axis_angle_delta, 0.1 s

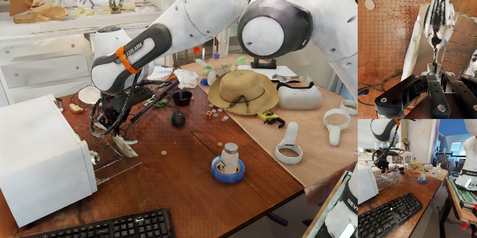R 707 203 115, 7 4 -100, -4 100 4, 10. Camera 4 642 694, 57 -61 -55, -73 -68 0

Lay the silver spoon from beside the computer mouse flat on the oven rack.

position: 2.6 2.7 0.4; rotation: -0.05 -0.03 -1.00 7.5; gripper: 0.0
